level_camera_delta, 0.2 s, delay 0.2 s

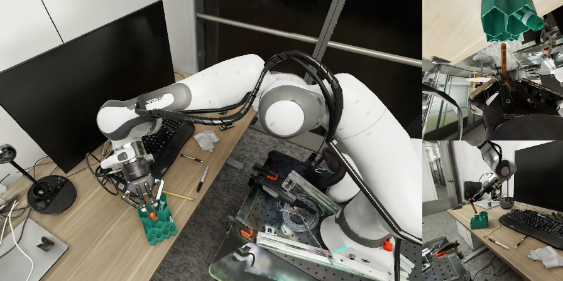R -178 649 272, 35 60 -72, 90 -1 43, 14. Camera 837, 0 76 65, 100 0 0

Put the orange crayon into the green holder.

R498554508501499501486
